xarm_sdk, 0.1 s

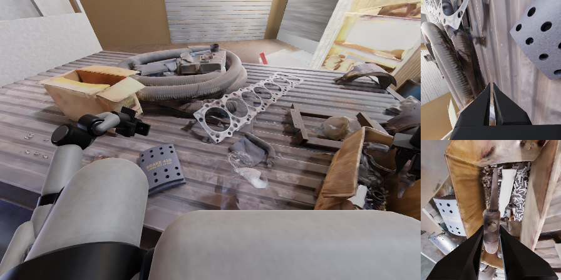R 259 -450 214, -21 -20 -96, 71 64 -29, 28. L 533 343 145, 63 -32 -71, -63 32 -71, 5. Base. Camera 65 61 536, 70 0 -72, 0 -100 0
right.set_servo_cartesian([259.5, -450.1, 213.6, -163.1, 0.1, 132.4])
right.set_gripper_position(264)
left.set_servo_cartesian([533.4, 343.0, 145.3, -135.0, 0.0, -116.7])
left.set_gripper_position(43)
base.move(0.0, 0.0, 0.0)

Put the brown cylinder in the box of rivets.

right.set_servo_cartesian([256.8, -456.8, 205.9, -163.0, 0.0, 132.5])
right.set_gripper_position(0)
left.set_servo_cartesian([533.4, 343.0, 145.2, -135.1, 0.0, -116.7])
left.set_gripper_position(47)
